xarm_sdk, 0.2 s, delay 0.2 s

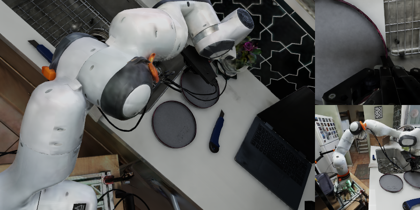R 532 425 29, -2 0 -100, -62 79 1, 3. Camera 1 0 856, 40 29 -87, 92 -12 38
arm.set_servo_cartesian([531.7, 424.9, 28.7, 179.5, -0.7, -141.8])
arm.set_gripper_position(27)

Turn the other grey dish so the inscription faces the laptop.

arm.set_servo_cartesian([537.3, 431.1, 19.1, 180.4, -0.1, -143.4])
arm.set_gripper_position(0)
